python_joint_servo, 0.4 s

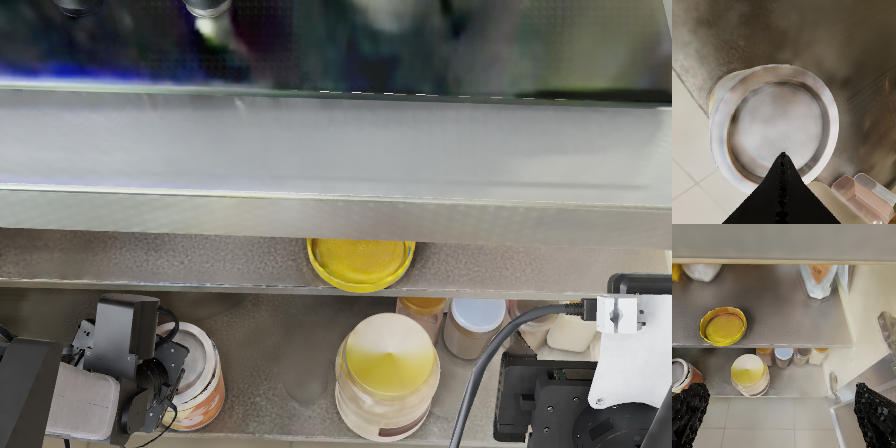R joints -19 51 65 -49 -16 -11, 272 -235 552, 84 0 -55, 0 -100 0, 94. L joints -6 123 47 16 -2 -72, 403 151 156, 51 -4 -86, 79 -38 48, 0. Camera 35 -69 1099, 52 2 -85, 3 -100 0
right.servo_j([-0.329, 0.886, 1.139, -0.855, -0.280, -0.197])
right.gripper.move(0.094)
left.servo_j([-0.096, 2.138, 0.820, 0.282, -0.027, -1.258])
left.gripper.move(0.000)

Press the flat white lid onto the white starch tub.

left.servo_j([-0.089, 2.200, 0.880, 0.263, -0.023, -1.251])
